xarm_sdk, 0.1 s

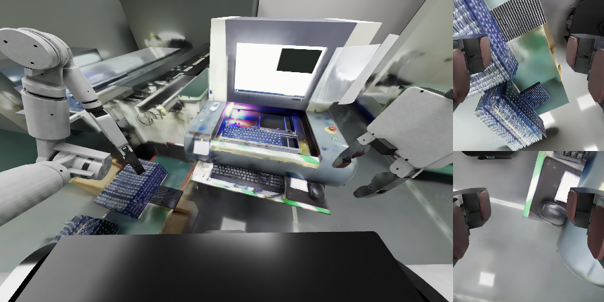R 281 -439 538, -3 6 -100, 100 -3 -3, 101. L 429 434 416, -12 -2 -99, -66 -75 10, 102. Base. Camera 59 -2 928, 67 -2 -74, -1 -100 1
right.set_servo_cartesian([281.0, -439.4, 538.0, -178.4, -3.4, 88.1])
right.set_gripper_position(850)
left.set_servo_cartesian([428.6, 434.1, 416.0, 174.4, 4.4, -41.8])
left.set_gripper_position(850)
base.move(0.0, 0.0, 0.0)

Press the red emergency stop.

right.set_servo_cartesian([281.1, -439.4, 538.2, -178.3, -3.3, 88.1])
left.set_servo_cartesian([428.6, 434.2, 416.0, 174.4, 4.5, -41.7])
base.move(10.0, -2.7, -0.2)
